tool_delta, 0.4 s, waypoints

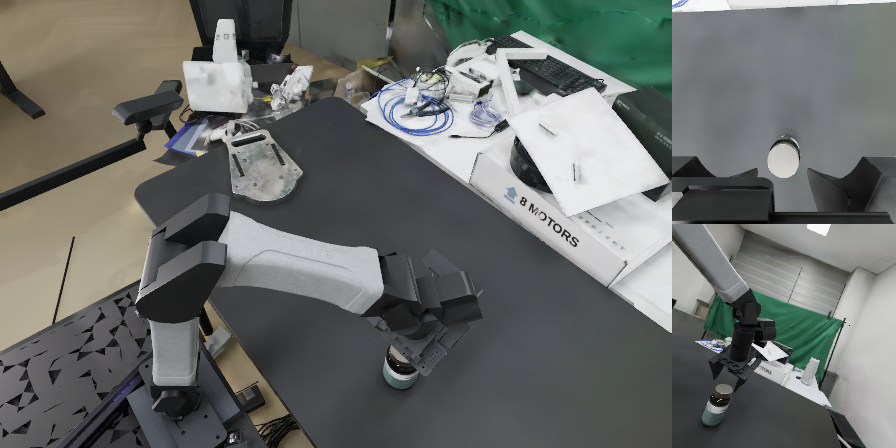R 112 718 350, 29 88 37, 68 9 -73, 74. Camera 862, 0 76 65, 100 0 0

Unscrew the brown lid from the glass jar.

R520500489480479560499
